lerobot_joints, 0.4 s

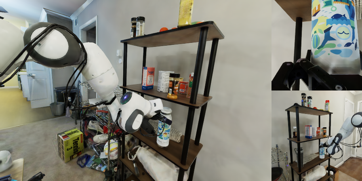R joints -6 41 -5 -107 -5 208 9, 799 -133 -159, 83 -14 -53, 17 99 0, 78. Camera 217 -462 167, 67 71 -22, 73 -68 4
{"j1.pos": -6.0, "j2.pos": 41.0, "j3.pos": -5.3, "j4.pos": -107.5, "j5.pos": -5.0, "j6.pos": 208.3, "j7.pos": 8.9, "grip.pos": 89}

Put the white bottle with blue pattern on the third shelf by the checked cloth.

{"j1.pos": -6.2, "j2.pos": 44.0, "j3.pos": -5.4, "j4.pos": -104.6, "j5.pos": -5.0, "j6.pos": 208.7, "j7.pos": 8.8, "grip.pos": 42}
